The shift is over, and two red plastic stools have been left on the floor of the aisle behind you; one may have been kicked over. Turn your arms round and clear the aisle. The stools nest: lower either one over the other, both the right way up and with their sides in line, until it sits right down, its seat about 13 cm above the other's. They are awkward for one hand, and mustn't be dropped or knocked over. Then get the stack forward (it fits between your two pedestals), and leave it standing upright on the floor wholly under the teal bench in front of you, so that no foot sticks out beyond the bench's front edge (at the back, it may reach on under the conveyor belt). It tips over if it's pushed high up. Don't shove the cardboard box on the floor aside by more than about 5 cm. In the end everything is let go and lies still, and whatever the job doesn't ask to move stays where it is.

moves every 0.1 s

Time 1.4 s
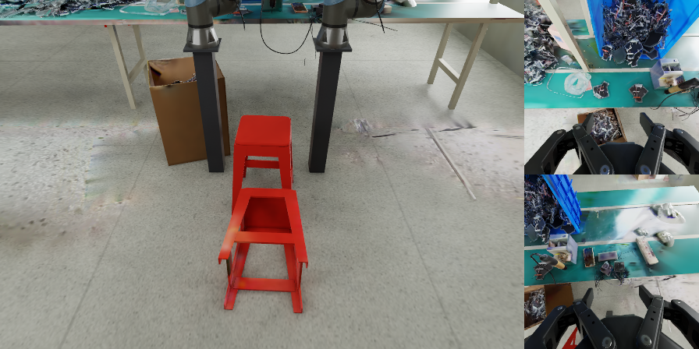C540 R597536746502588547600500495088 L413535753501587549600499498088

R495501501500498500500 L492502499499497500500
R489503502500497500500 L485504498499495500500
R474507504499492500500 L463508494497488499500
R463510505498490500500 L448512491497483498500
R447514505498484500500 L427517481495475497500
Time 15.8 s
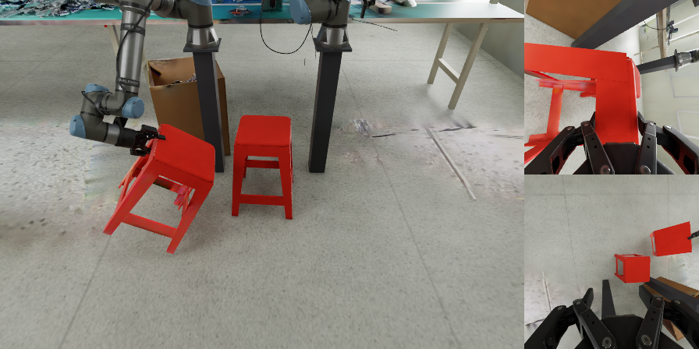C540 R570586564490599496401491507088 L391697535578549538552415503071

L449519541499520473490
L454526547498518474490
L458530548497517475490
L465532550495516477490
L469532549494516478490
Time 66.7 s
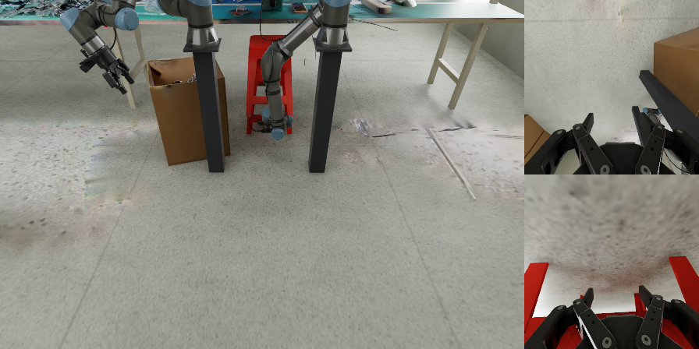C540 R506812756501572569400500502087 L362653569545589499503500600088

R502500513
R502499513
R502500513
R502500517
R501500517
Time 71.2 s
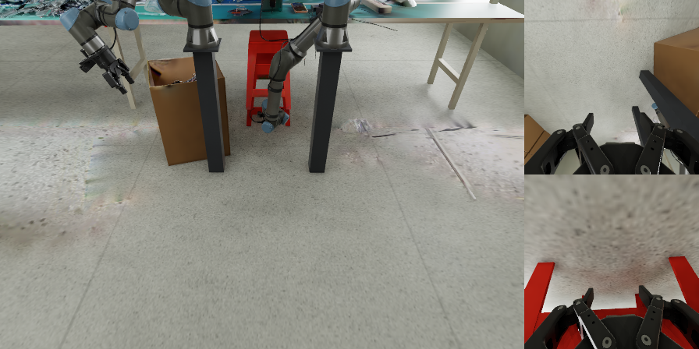C540 R507812783501572569400500502087 L362653569545589499503500600088

R501500504
R501499504
R501499503
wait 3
R500502499
R500505498
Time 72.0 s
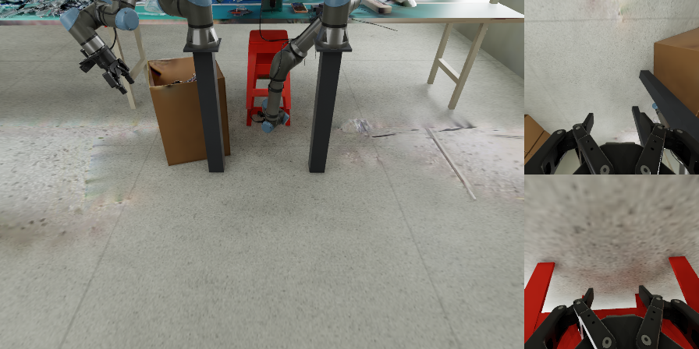C540 R507812784501572569400500502087 L362653569545589499503500600088

R500509495
R500512493
R500511488
R500509485
R500503477
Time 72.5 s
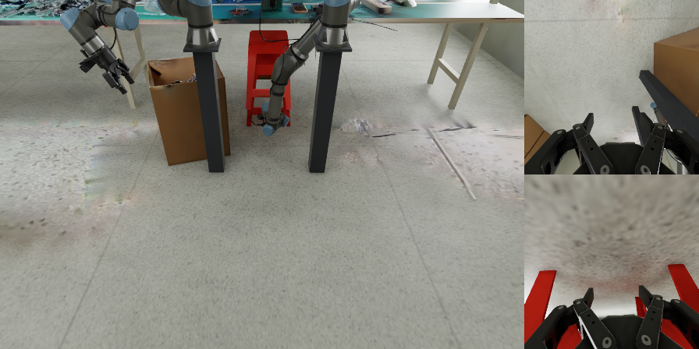C540 R507816780502572569400500502087 L362653569545589499503500600088

R499500471
R499492460
R496486456
R497478454
R497474456
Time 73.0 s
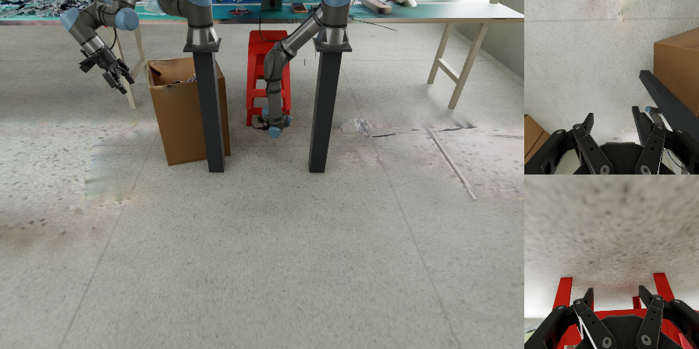C540 R507810762502572569400500502087 L362653569545589499503500600088

R496470457
R496470457
R496472459
R497473461
R497478467
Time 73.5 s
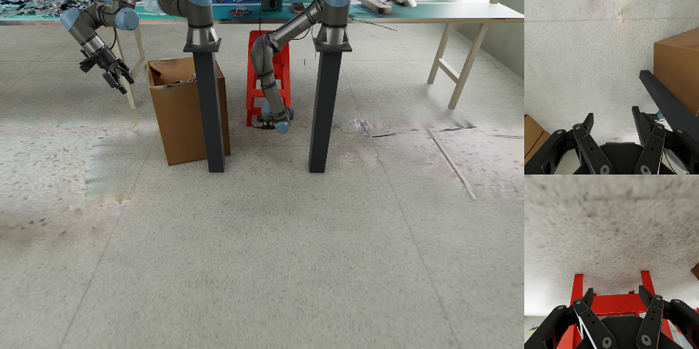C540 R506798744502572569400500502087 L362653569545589499503500600088

R498481472
R499488482
R500492488
R500497495
R500499497
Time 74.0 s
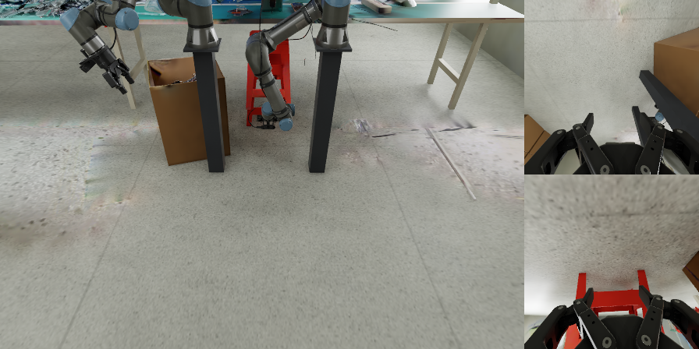C540 R506793737501572569400500502087 L362653569545589499503500600088

hold
hold
hold
hold
hold
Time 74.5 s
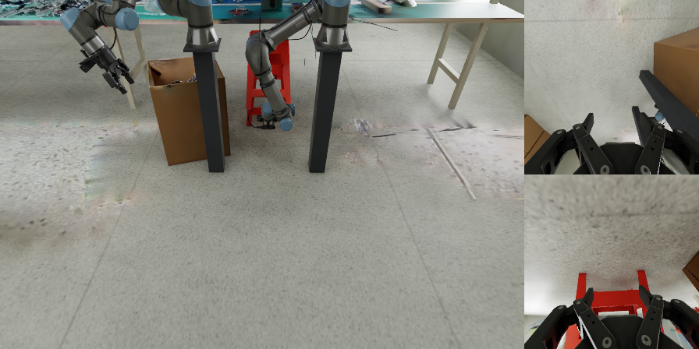C540 R506793737502572569400500502087 L362653569545589499503500600088

hold
hold
hold
hold
hold
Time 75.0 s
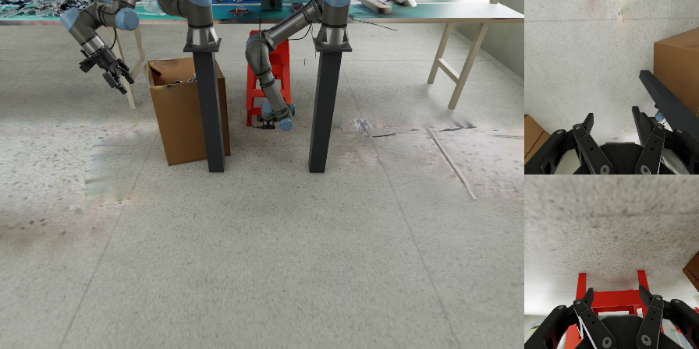C540 R506793737502572569400500502087 L362653569545589499503500600088

hold
hold
hold
hold
hold
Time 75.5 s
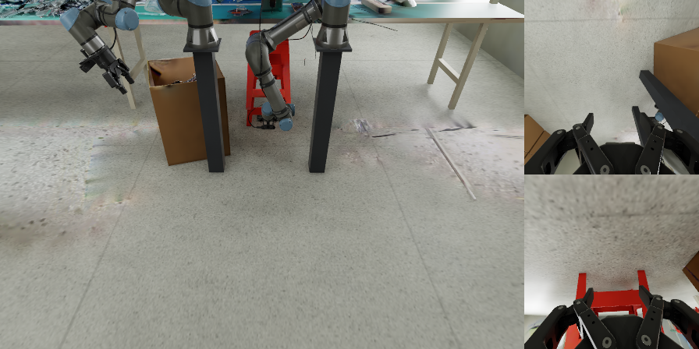C540 R506793737502572569400500502087 L362653569545589499503500600088

done
